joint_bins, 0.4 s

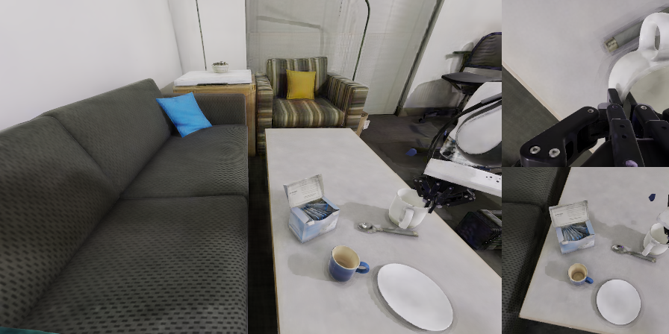R joints -13 76 3 -84 -7 161 45, 614 -108 84, 0 1 -100, 79 61 1, 9. Camera 282 464 511, 83 -13 -55, -17 -99 -2

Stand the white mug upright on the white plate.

128 112 128 112 129 127 128 0
